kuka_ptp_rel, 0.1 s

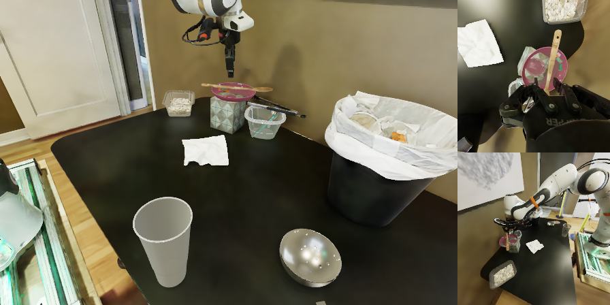R joints 7 41 11 -82 -7 136 62, 753 218 240, 21 10 -97, 67 71 22, 44. Camera 127 -486 497, 56 62 -56, 76 -65 5

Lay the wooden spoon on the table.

PTP_REL {A1 0.29, A2 0.81, A3 -0.25, A4 0.97, A5 -0.07, A6 0.21, A7 0.49}
GRIP(43.9)
